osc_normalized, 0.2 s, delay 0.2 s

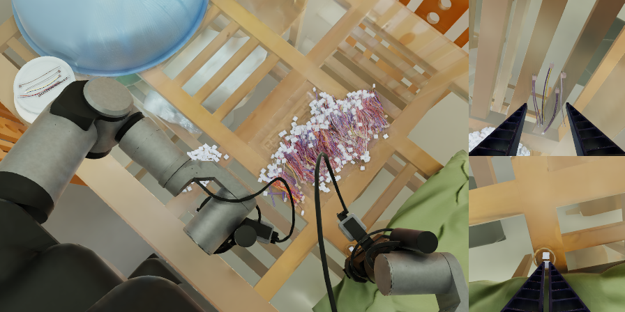R 388 -210 19, 5 20 -98, 98 -20 1, 8. L 230 68 13, 1 0 -100, -92 -39 -1, 58. Camera 200 -2 996, 17 15 -97, 67 -74 0

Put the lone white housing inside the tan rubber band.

[-0.008, -0.002, -0.009, 0.000, 0.000, 0.000, 0.56, 0.002, 0.002, 0.001, 0.007, -0.005, -0.002, 1.00]
